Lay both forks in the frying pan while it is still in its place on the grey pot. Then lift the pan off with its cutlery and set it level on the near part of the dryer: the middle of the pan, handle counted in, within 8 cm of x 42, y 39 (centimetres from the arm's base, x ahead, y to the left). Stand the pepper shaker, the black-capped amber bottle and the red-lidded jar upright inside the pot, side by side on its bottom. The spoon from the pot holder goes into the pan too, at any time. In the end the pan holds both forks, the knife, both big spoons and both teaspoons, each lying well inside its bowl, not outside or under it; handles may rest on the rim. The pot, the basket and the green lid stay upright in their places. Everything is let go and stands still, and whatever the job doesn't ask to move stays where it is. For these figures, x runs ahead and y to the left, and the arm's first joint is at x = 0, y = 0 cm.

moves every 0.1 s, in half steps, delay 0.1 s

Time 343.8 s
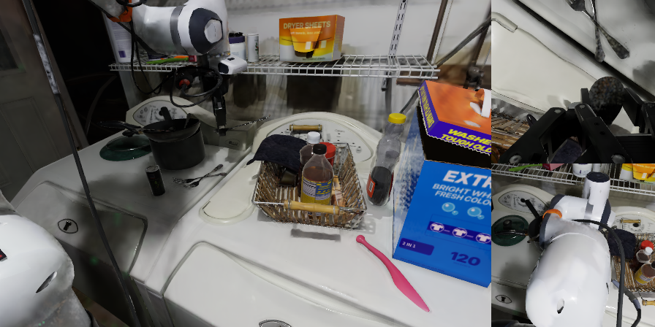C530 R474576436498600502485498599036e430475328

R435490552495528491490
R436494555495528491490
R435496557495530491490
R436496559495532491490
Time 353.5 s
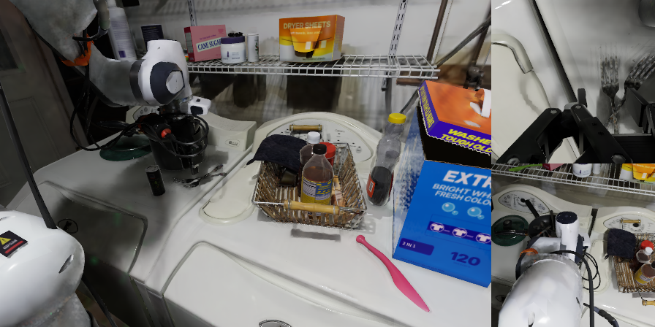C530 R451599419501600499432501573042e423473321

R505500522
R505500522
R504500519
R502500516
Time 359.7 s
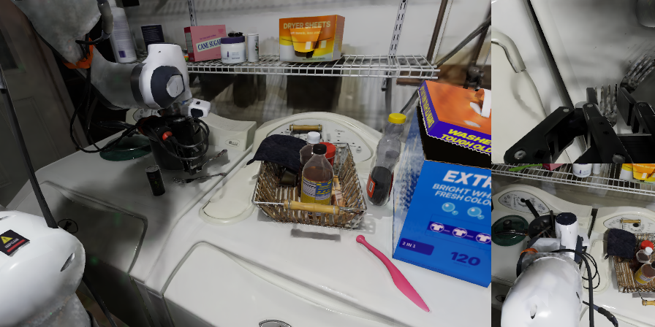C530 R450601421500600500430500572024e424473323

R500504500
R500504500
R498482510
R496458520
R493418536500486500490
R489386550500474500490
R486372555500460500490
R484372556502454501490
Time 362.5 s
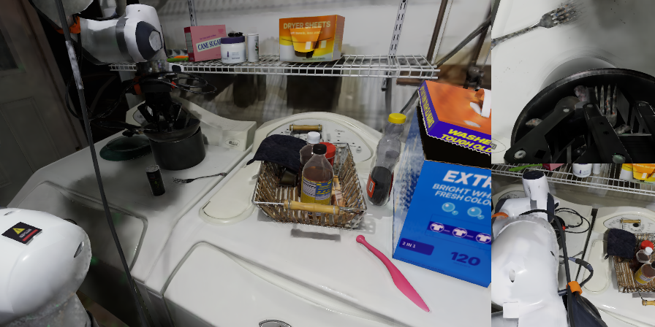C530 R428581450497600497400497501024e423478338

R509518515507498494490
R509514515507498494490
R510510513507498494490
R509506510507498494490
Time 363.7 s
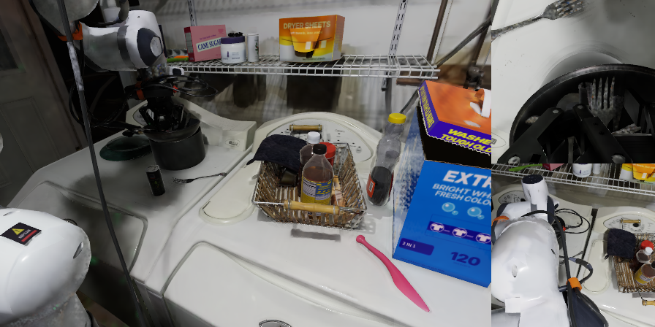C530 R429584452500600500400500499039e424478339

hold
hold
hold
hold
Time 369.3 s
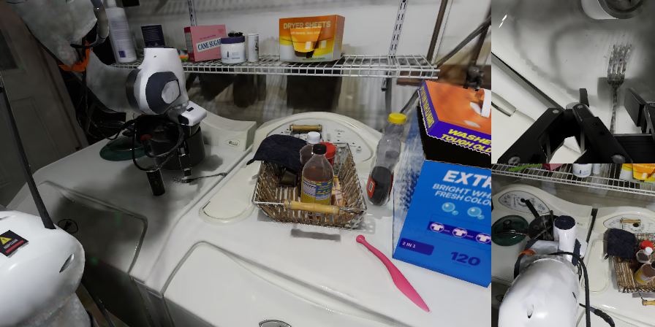C530 R446602424498600507470493595039e423473323

hold
R486514507
R472530514
R457546523
R448558529
R455556528
R466548522
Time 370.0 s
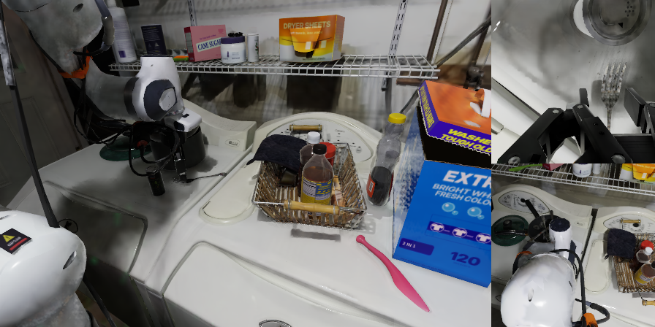C530 R441608426497600506468493594039e424474327

R484534517
R495524511
R501514507
R500510504
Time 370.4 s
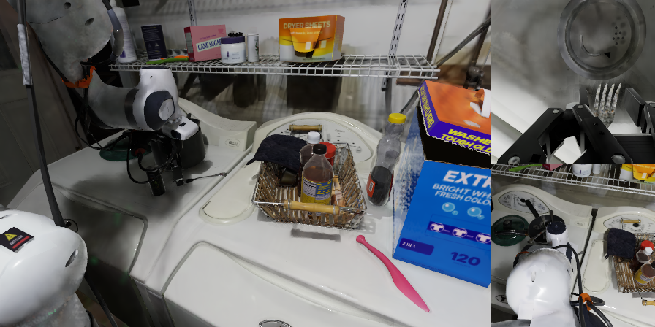C530 R438614428496600506468493595039e425476333

R500506504
R501504503
hold
hold
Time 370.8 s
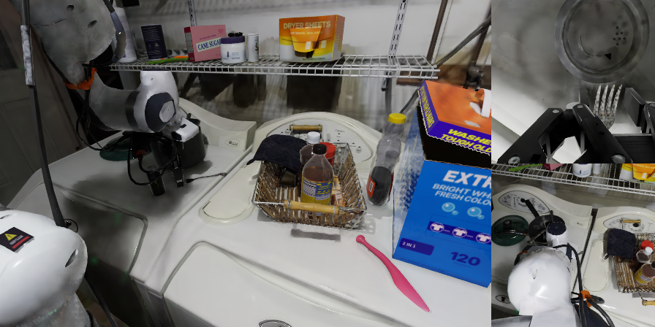C530 R438615428496600506468493595039e425476334

R501500503502504496461
R501500503502504496461
R499500502502502496464
R500500500501502498473
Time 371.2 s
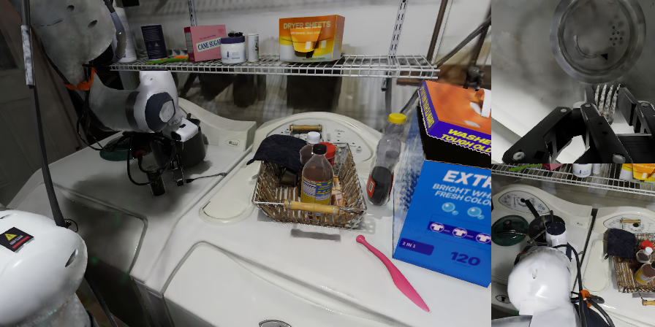C530 R438614429497600506469493595025e425476334

R501500498501502498478
R503500497500500500478
R504500495500500500478
R504500495
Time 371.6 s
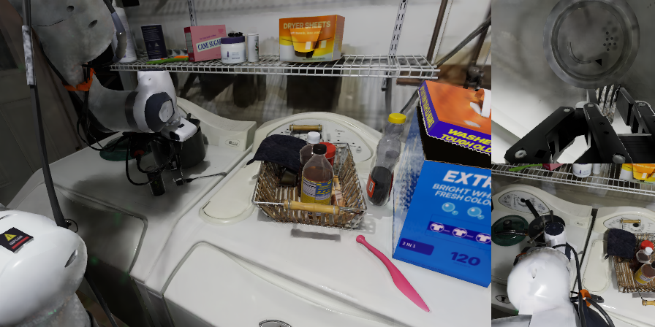C530 R437614429498600507470493595023e425476334

R502500496
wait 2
R499484497
R500470496
R511452490
R523434482
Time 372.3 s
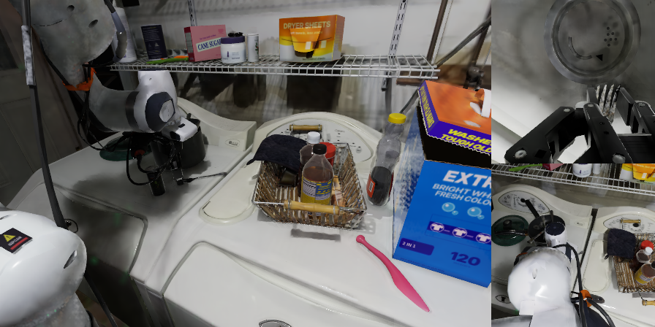C530 R438614429498600507470493595023e425476333

R531430474
R536430468
R524448471
R509466475
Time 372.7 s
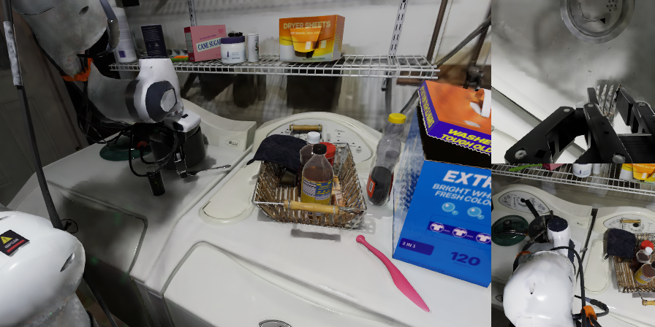C530 R443607428499600508470492595023e424474328

R496480479496498505490
R493488482496498505490
R493490486
R495490491
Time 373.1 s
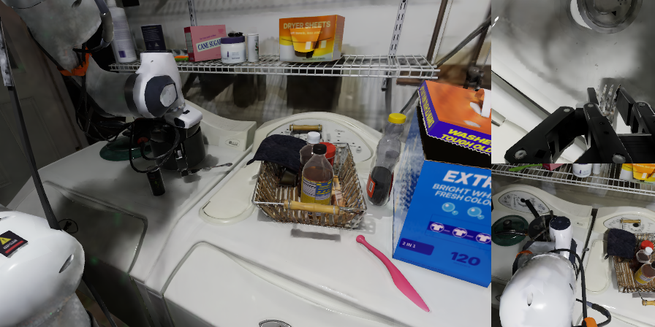C530 R444604426498600507470493595023e424474325

R495494496
R496496500
hold
hold
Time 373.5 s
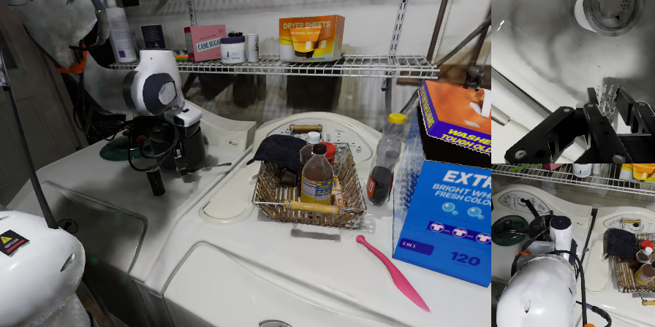C530 R443603425498600506470493595023e423473324

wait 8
R490478502
R477452503500502500490
R459410508501508498490
R444376512500516496490
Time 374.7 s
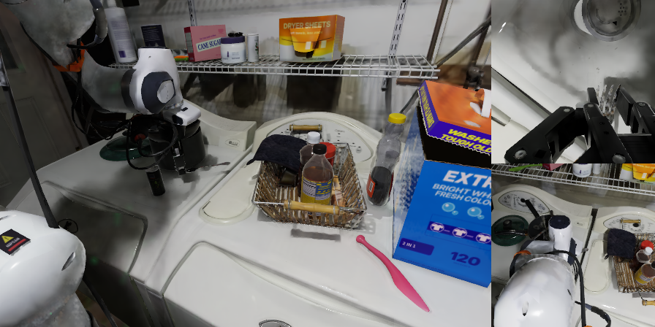C530 R442601425497600506469494595023e422473322

R434356525501522494490
R433354533501526492490
R444376547500526491490
R458402556500526491490
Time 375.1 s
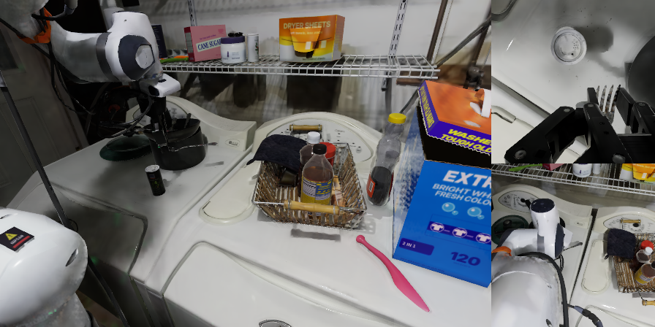C530 R431582429499600507478493597023e418471315

R469430569498526490490
R476448579498524490490
R476464592497524492490
R477474601497524492490
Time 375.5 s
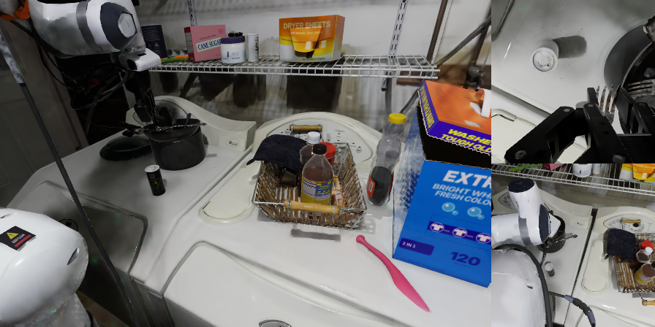C530 R425569436502600508489493599023e417472315

R475484609497524492490
R474490613497522492490
R473502615497522492490
R473512615497522492490
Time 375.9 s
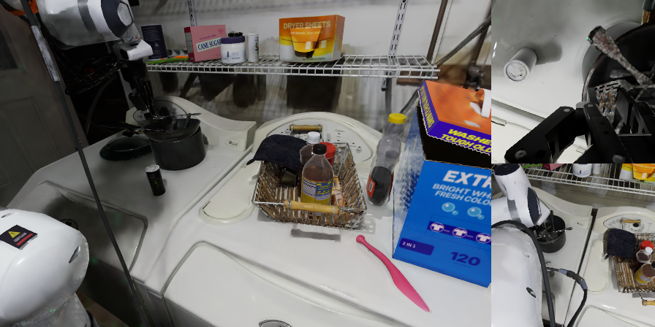C530 R420565448506600507498493600023e419474326

R472524612499520493490
R472534612498520495490
R476548599498518495490
R482554584500516496490
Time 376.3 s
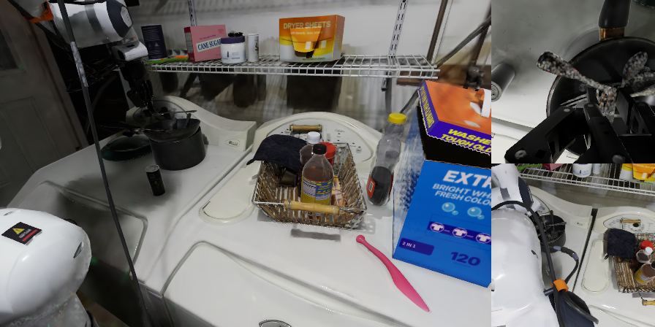C530 R415568461508599506506494600023e421478339

R490552568500514496490
R498548549500512496490
R503540538502508496490
R505534528502506496490
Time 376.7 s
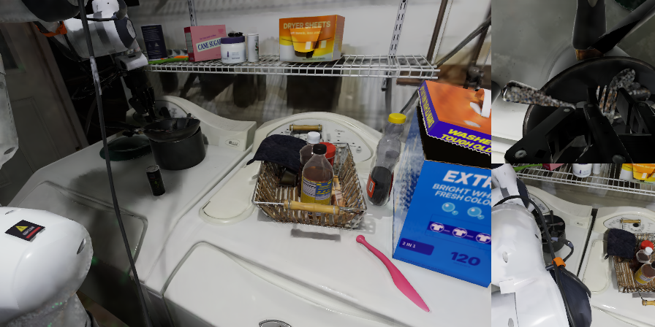C530 R412575468509600504511495599023e421483348

R506528525504506495490
R506524525504504495490
R506522525506504496490
R506524525506504496490
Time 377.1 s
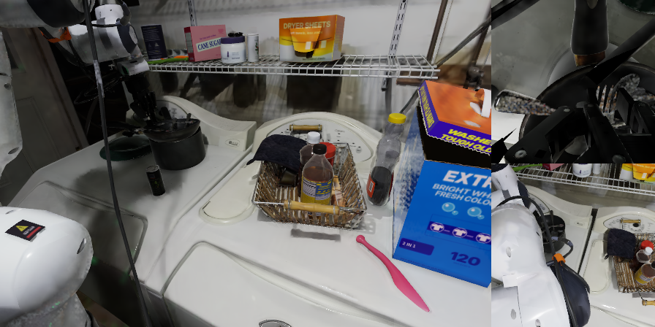C530 R412579468510600502512497599023e422485351

R506526525508504497490
R507528523508504497490
R506524520506504496490
R507518518506504496490
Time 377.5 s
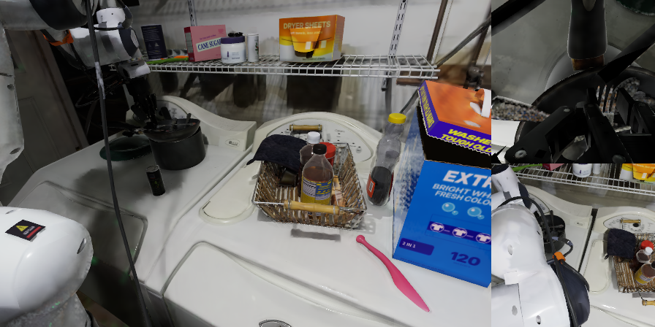C530 R412581469510600502512497599023e422485352

R507514518506502496490
R507510518506502496490
R507510518506502496515
R507510518506502496515
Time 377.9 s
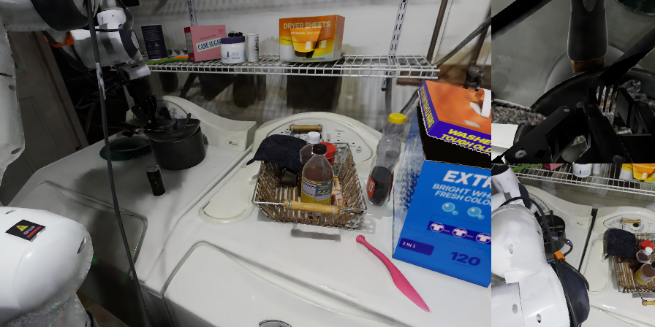C530 R412582469510599502512497599023e422486352

R506510516505504498515
R504508511503502499508
R502504505
hold
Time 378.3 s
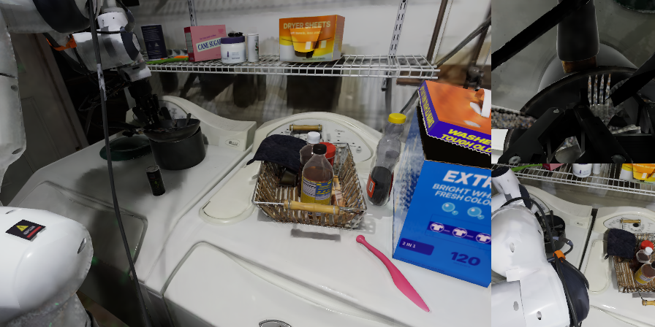C530 R413583471511599504513494599038e422486353

hold
hold
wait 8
R499476497
R499454497
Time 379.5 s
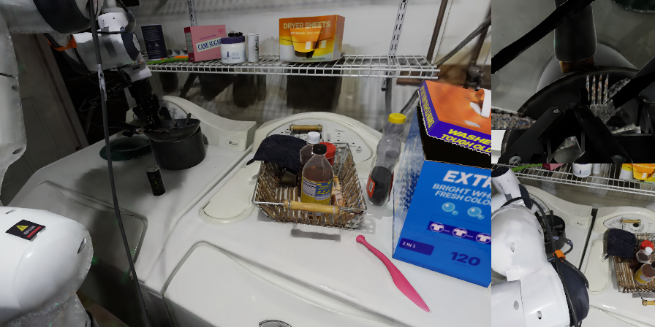C530 R413583472511599505513494599038e422486353

R500444496497486497500
R500444489494472493500
R500454485490458489500
R499464482489450486500
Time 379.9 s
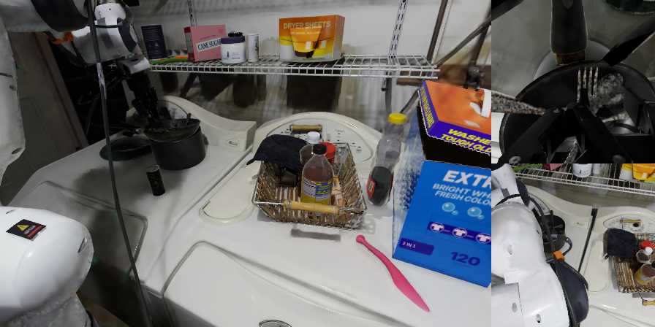C530 R413577473512599506507493600038e421486352

R498472484487446485500
R498476484487444485500
R498478484485444485500
R498478484482444486500
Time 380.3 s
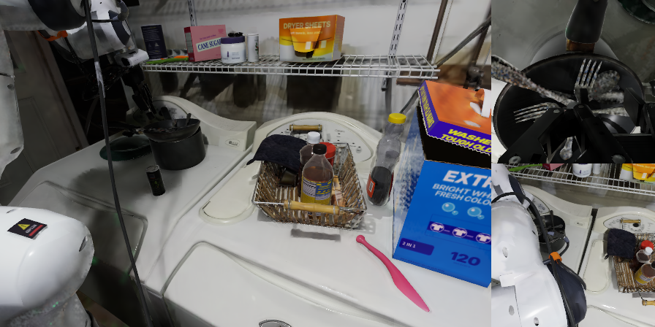C530 R412573473518598506481497598038e420485352

R498478484482444486500
R498478486482444486500
R498480486482444486519
R498482486481444485519
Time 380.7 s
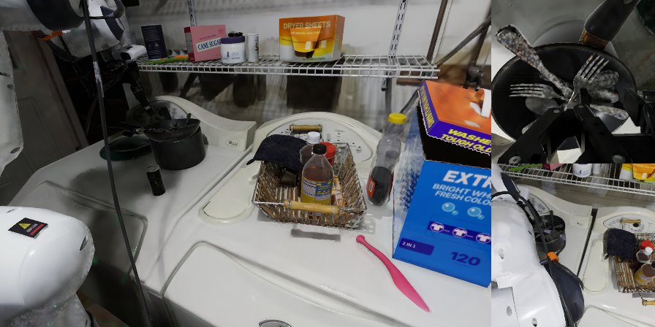C530 R411571472524597506456505590039e419485352

R496484485481444485516
R496484485478446486507
R495486487478446486500
R495486487478446486500
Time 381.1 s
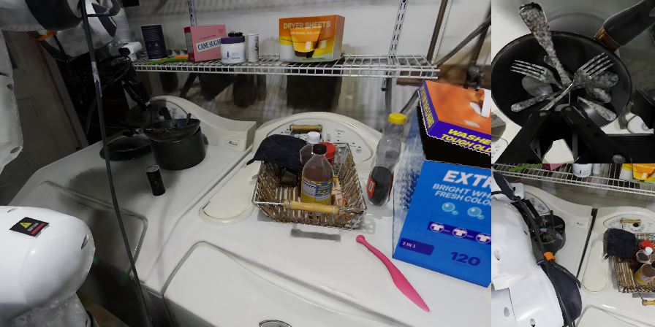C530 R410569471529595505435516575057e418485352

R494488489476446485500
R493490490476446485500
R493492490473446486500
R492494492473446486500
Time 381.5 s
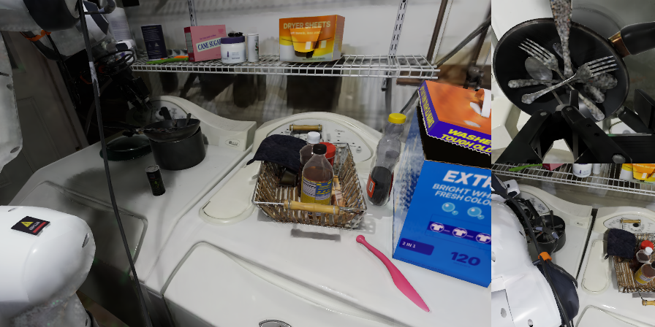C530 R409567470535594505420527554056e417485352

R492496494473446486500
R492496494473448486500
R492496494472448485500
R492496494472448485500
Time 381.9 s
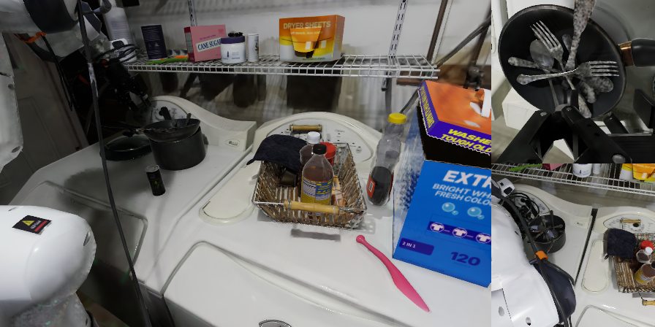C530 R407566469540591505412538529056e416486352

R492498494469448486500
R492500494469450486500
R491500496469450486500
R491500496469450486500
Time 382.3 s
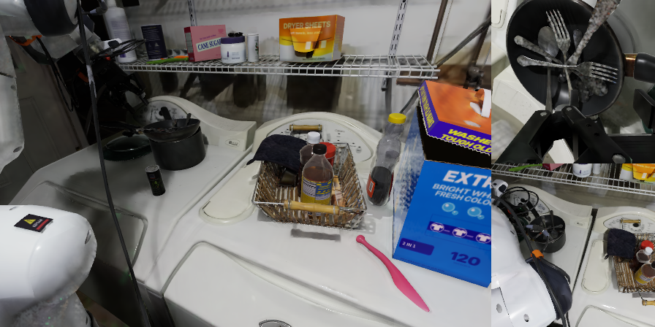C530 R406565468546589504411546501056e415487353

R491500496467450485500
R491500496467450485500
R491502496466452487500
R491502496466452487500
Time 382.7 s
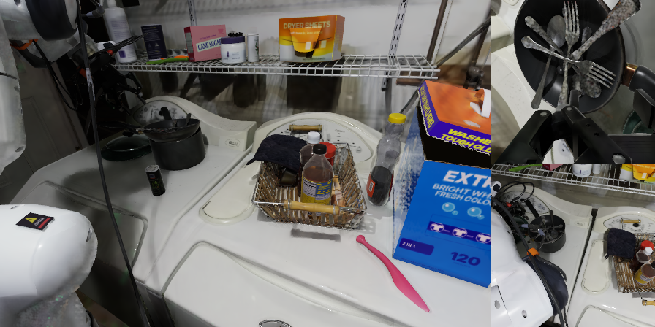C530 R404565468551586504418550474056e413488355

R491504496464452486500
R491504496464452486500
R491504496463454486500
R491504496463454486500
